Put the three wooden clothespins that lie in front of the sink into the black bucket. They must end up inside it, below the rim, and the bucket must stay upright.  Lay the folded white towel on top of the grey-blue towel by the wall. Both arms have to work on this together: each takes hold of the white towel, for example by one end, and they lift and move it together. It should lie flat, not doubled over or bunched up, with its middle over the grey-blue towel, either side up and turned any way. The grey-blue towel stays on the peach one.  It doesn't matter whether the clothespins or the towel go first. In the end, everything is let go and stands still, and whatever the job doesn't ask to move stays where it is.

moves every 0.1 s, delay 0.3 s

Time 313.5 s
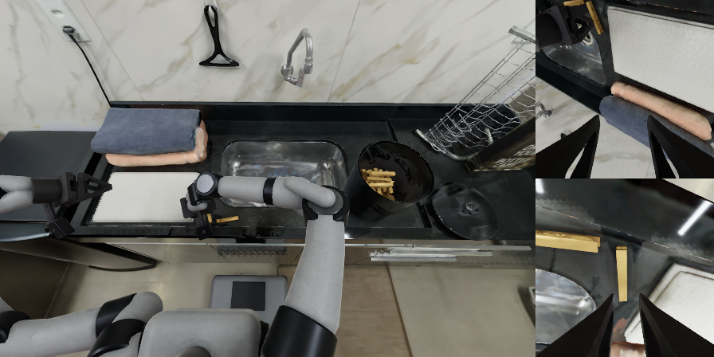C561 R444677322494598519406500467025e529598292 L390629317546578543414551499049e367629233

R501508500
R501509500
R501508500
R502508499
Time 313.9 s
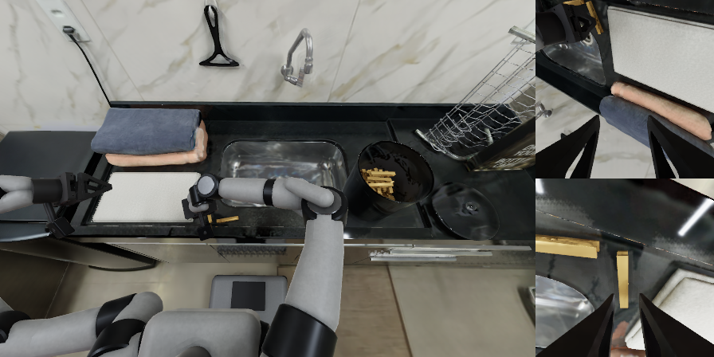C561 R444680322494598519406501467025e529600292 L390629317546578543414551499049e367629233

R501508500
R501508500
R501506500
R501505500
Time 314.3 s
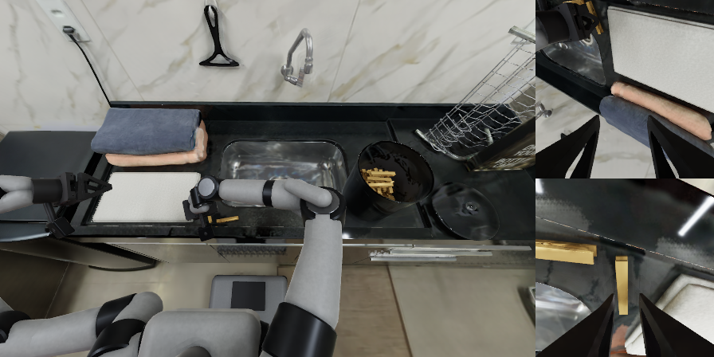C561 R444682322494598519406500467025e529601293 L390629317546578543414551499049e367629233

R502505500
R502506500
R502506500
R501506500
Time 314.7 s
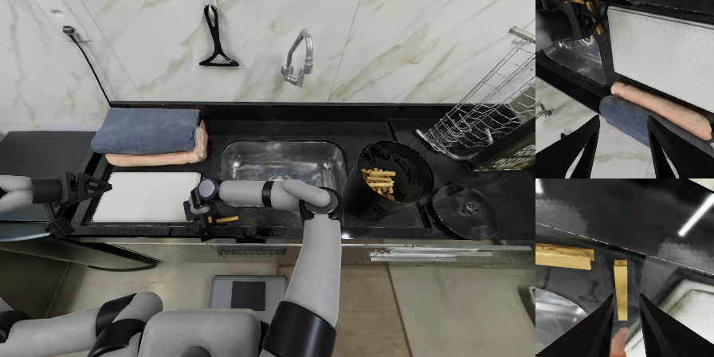C561 R444684322494598519406500467025e528602293 L390629317546578543414551499049e367629233

R501505499
R501505500
R502506500
R500500500
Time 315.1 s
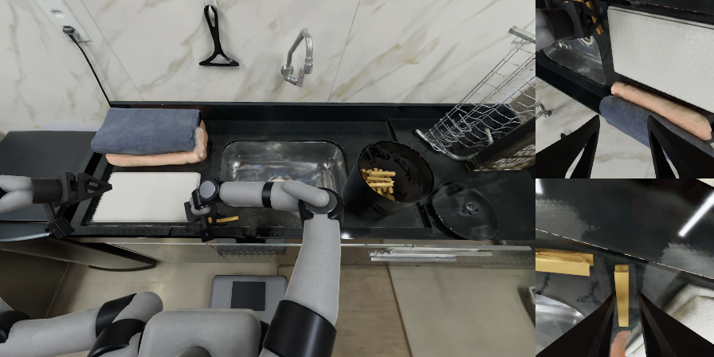C561 R444685322494598519406501467025e528603293 L390629317546578543414551499049e367629233

hold
R501500500
R501499500
hold
R503498500500500500475
R505497501500500500475
R505498500500500500488
R504499500500500500490
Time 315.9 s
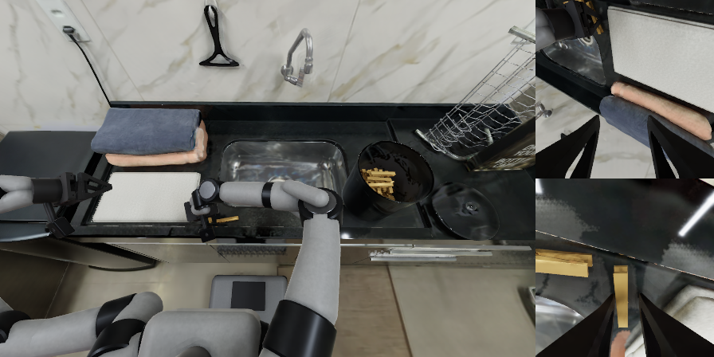C561 R443686322494598519406500467018e528603293 L390629317546578543414551499049e367629233

R502499499500500500490
R501499498500500500490
R501499498
R501499498
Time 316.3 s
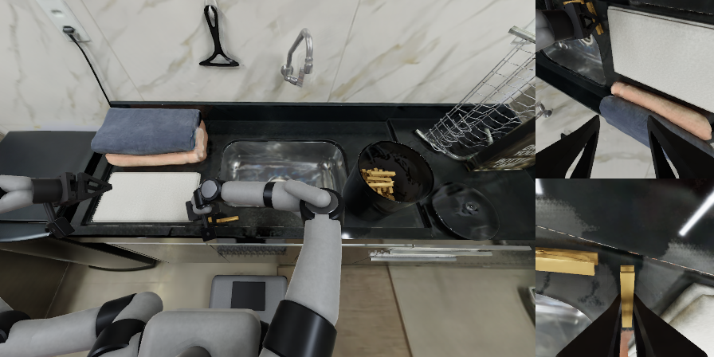C561 R445686323494598519405500468010e529603293 L390629317546578543414551499049e367629233

R501498499
hold
hold
hold
hold
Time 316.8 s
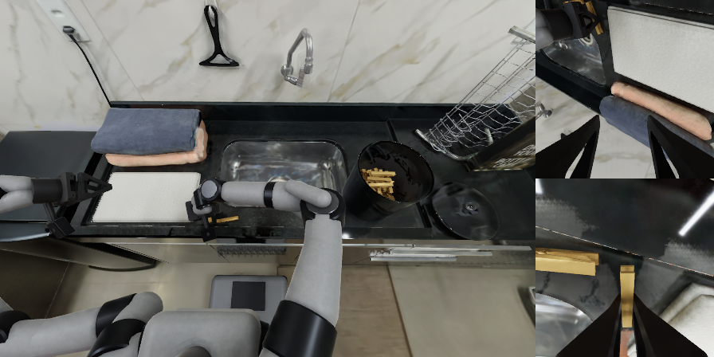C561 R445685322494598519405500467011e529603293 L390629317546578543414551499049e367629233

R506479500
R512458501
R523456507501508500490
R533468510501516500490
R545476507500519500490
R550472508500519500490
